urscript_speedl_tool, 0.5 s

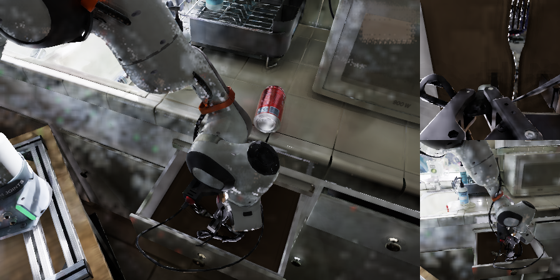R 25 796 408, -21 97 15, 55 0 83, 53. Camera 585, 0 75 66, 100 0 0

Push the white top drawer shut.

speedl(in_tool([0.008, -0.041, -0.193, -0.25, -0.14, -0.15]), a=5)
rq_move(103)
